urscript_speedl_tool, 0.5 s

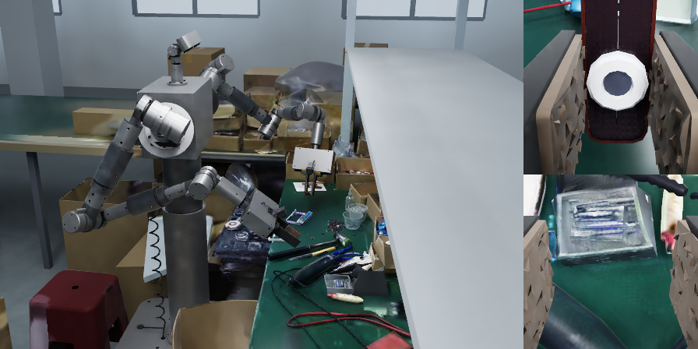R 91 682 1356, 80 59 -8, -12 3 -99, 33. L 178 763 1900, -16 89 -43, -94 0 35, 17. Camera 837, 0 34 94, 100 0 0

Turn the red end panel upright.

speedl(in_tool([0.001, -0.017, 0.006, 0.05, 0.00, 0.03]), a=5) # right
rq_move(149) # right
speedl(in_tool([0.009, 0.005, -0.004, 0.00, 0.07, 0.00]), a=5) # left
rq_move(219) # left
